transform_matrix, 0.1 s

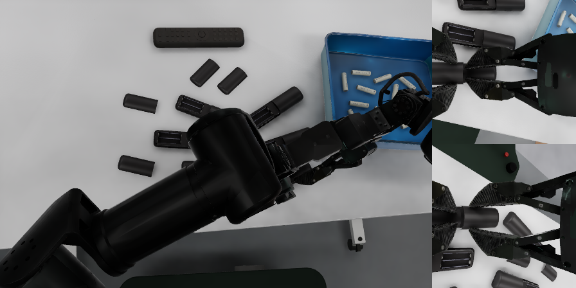R 376 -70 30, -24 58 -78, 92 40 2, 14. L 363 -38 47, 18 -43 -88, -92 -39 0, 30. Camera 161 220 872, 31 -16 -94, -6 -99 14
right matrix: -0.322 0.916 -0.240 0.376 0.708 0.401 0.581 -0.070 0.629 0.017 -0.777 0.030; gripper: 0.014
left matrix: 0.343 -0.922 0.180 0.363 -0.815 -0.388 -0.431 -0.038 0.467 0.001 -0.884 0.047; gripper: 0.030

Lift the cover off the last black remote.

right matrix: -0.308 0.920 -0.241 0.374 0.723 0.391 0.570 -0.078 0.619 0.002 -0.786 0.021
left matrix: 0.342 -0.922 0.183 0.364 -0.815 -0.388 -0.431 -0.038 0.468 -0.002 -0.884 0.051; gripper: 0.024
